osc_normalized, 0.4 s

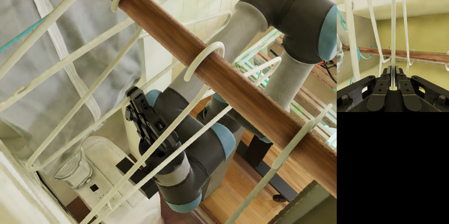R 417 80 835, 1 -42 91, -3 91 42, 7. Camera 581 334 1379, -31 -33 -89, -74 67 0

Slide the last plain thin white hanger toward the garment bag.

[0.000, -0.002, 0.001, 0.000, 0.000, 0.000, 0.99]
